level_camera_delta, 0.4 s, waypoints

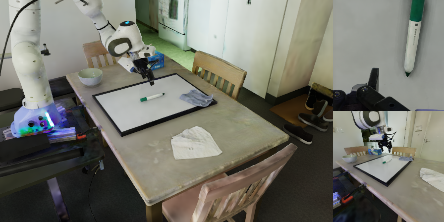R -98 693 1344, 24 96 15, -52 0 86, 88. Camera 822, 0 55 84, 100 0 0

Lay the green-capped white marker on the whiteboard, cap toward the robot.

R494489496500501500501
